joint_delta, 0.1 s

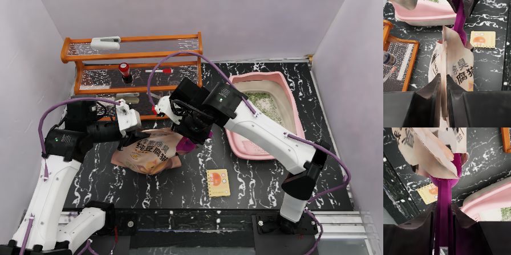R joints 57 103 116 -79 -2 -14, 207 6 252, 22 34 -91, 94 -33 10, 20. L joints -9 55 64 -50 56 47, 203 148 281, 29 -88 -37, -95 -23 -19, 7. Camera -166 10 934, 51 1 -86, 0 -100 -1

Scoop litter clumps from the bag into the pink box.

R503483473523507509480 L486493495502482484493
